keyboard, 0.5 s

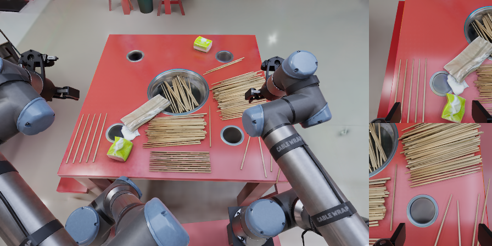R 289 672 535, 0 93 36, 100 2 -5, 88. L -425 569 477, -1 88 47, 100 0 2, 88. Camera 989, -2 84 54, 100 2 0

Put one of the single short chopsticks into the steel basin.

R> d5 f131 s23 k10 e9 j2
